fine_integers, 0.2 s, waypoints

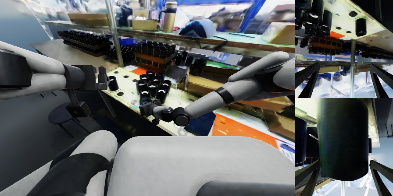R 410 62 115, 79 37 -49, -42 91 0, 89. L 322 253 361, 78 2 -63, -2 100 0, 89. Base. Camera 62 58 537, 69 1 -72, 0 -100 -1
41027,6235,11452,-4500,20461,2686,8888,32170,25340,36138,-277,22493,133,8906,0,0,0

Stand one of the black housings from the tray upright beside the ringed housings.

41257,6261,10757,-4525,20429,2640,4903,32170,25340,36139,-277,22493,133,8906,-20,16,-2
